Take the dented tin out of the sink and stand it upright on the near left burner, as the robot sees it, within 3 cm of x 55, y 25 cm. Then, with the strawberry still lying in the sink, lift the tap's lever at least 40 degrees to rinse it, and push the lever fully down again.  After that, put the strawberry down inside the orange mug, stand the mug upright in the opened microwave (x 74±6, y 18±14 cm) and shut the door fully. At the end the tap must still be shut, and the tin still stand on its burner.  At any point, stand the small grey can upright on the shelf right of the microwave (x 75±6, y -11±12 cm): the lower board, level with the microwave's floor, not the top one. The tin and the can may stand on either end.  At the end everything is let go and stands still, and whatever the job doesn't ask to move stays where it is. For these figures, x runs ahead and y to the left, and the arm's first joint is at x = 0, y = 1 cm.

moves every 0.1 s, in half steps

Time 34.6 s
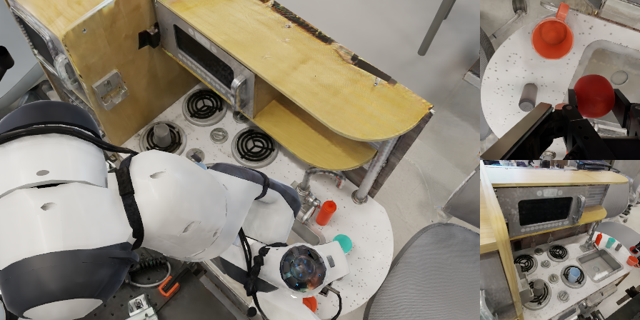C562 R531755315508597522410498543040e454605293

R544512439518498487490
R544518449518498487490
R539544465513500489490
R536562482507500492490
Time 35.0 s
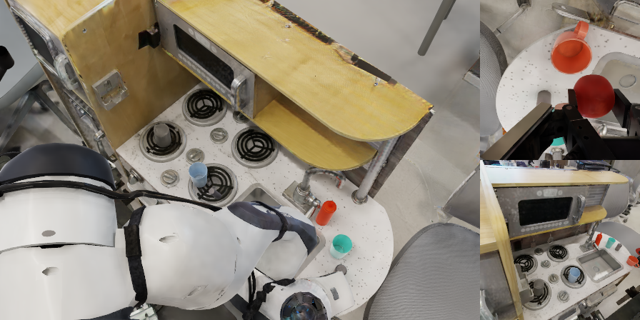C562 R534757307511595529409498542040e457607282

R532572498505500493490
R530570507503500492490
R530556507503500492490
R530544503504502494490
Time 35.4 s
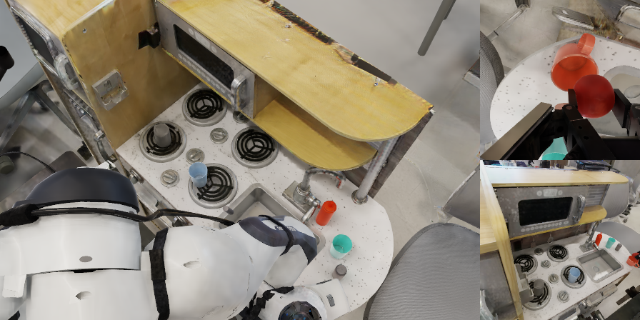C562 R534766307511595530409498541040e461614279

R531534500504502494490
R530526499504502494490
R530522499501502493490
R529522499501502493490
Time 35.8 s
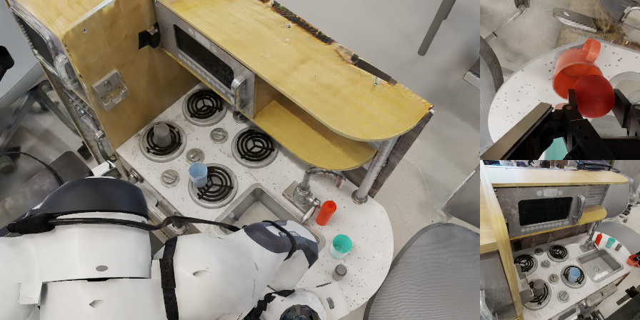C562 R535771307512595530409498542040e463618279

R527522500502502495490
R524522499502502495490
R524518499502500495490
R524512499502500495490
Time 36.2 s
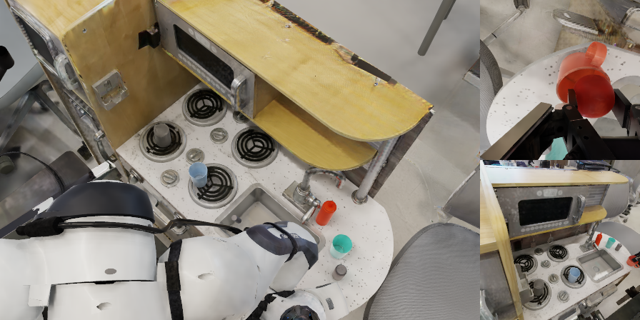C562 R535773307511595530409498542040e464620279

R524508499502502495490
R523504498502502495490
R523502498502502495490
R521502498502502495490
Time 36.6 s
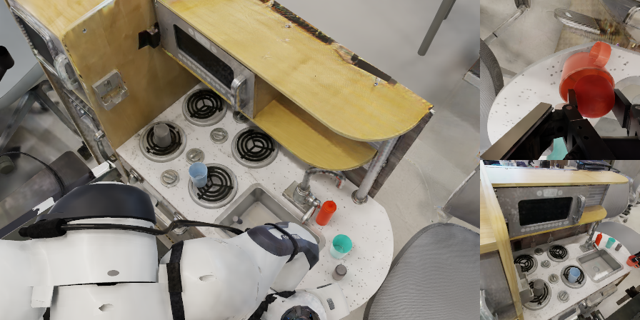C562 R536773307512594530409498542040e464621278

R519502497
R513504498
R506504499
hold
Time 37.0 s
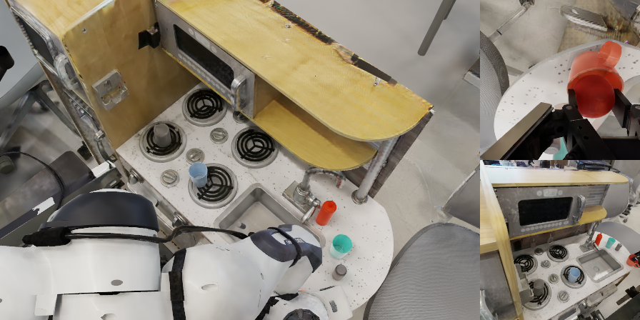C562 R538774307514594531410499543040e465623277

hold
hold
hold
hold
hold
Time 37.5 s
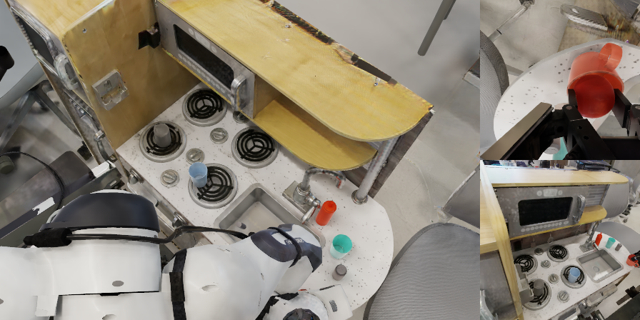C562 R538774307514594531410499543040e465623277

R497498499499498498514
R497498499499498498514
R497498499500500500514
R495500498500500500509
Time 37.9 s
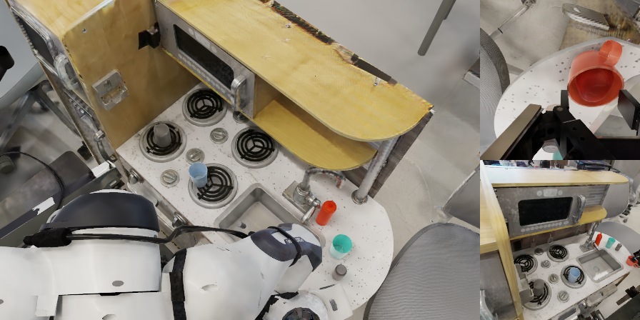C562 R538774307515594531409500542054e465623277

R495500498
R495500498
R495500498
R496500500
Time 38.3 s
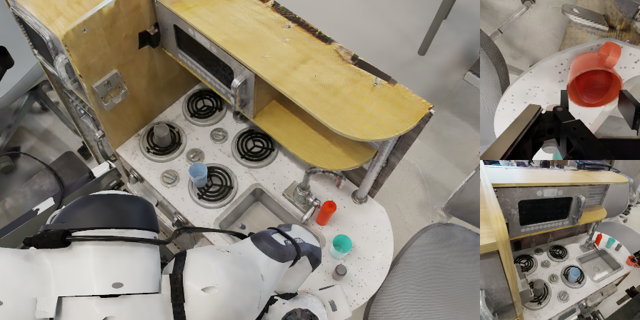C562 R538774307515594531409500542055e465623277

hold
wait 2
R500478500
R501458497
R499418498
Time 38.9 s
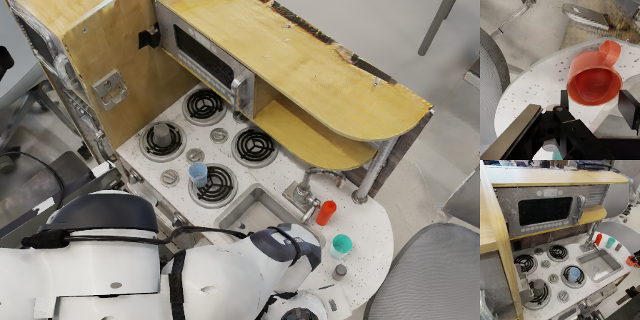C562 R538773307515594531409500542055e465622276

R497382499
R491382500
R485396501501500506500
R478432500500502509500
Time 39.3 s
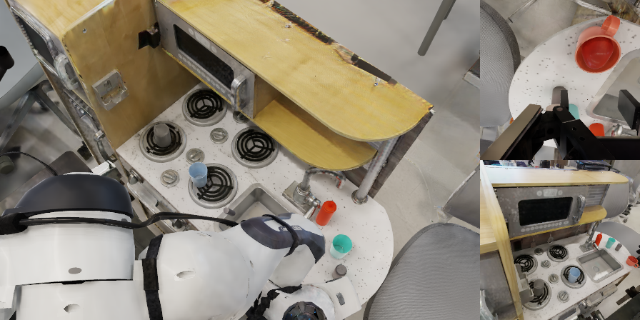C562 R541760307518593531409504541055e460612277

R478464500500502509500
R479484502500502509500
R483494502500502509500
R487494502500504509500
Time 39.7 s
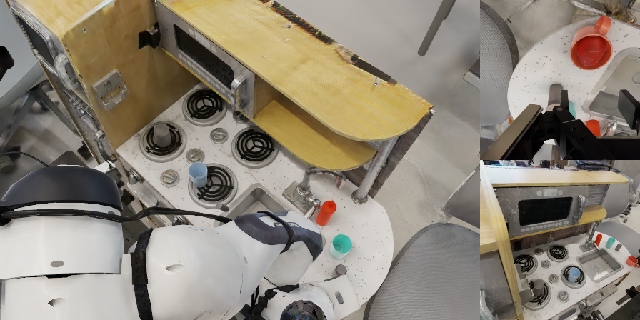C562 R539756306516594531409502541055e458609277

R491492504502504508500
R495490504
R498488505
R501492502
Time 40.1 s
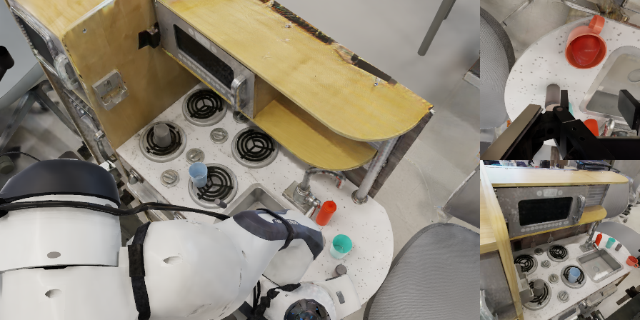C562 R538755307514594531409500542055e457608278

hold
hold
R497504499
R497504499
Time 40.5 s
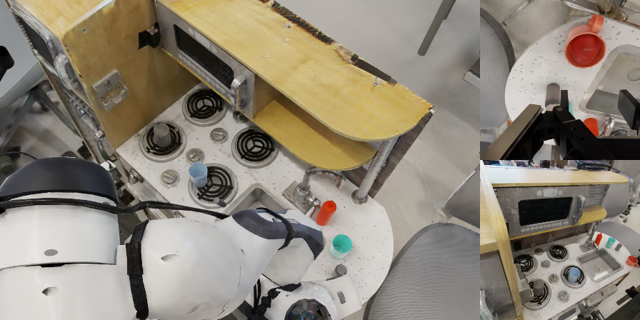C562 R538755307514594531409499542055e457607279

hold
hold
R507506501502498499500e505508502
R521520506507492501500e517526503
R543536515519486502500e531554505
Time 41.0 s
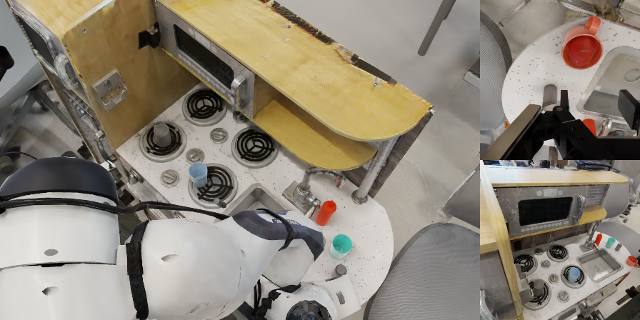C562 R537755307513594532409498542055e457607279

R573550527531476500500e546586508
R602560539541470493500e560616513
R619560553547464482500e563638516
R624554562548464475500e560646518
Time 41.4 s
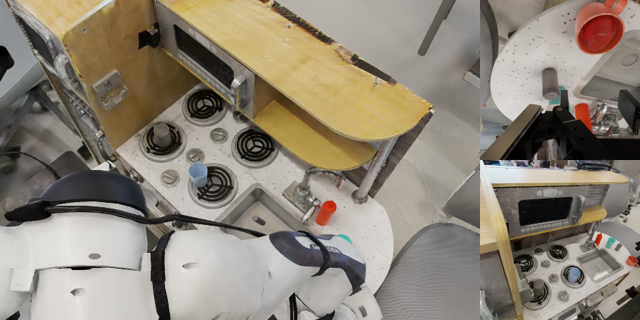C562 R546759312505586552404490526055e463617280

R613544563543466470500e551638517
R593536553532474471500e537614516
R567528536520484477500e525582510
R545524525512490483500
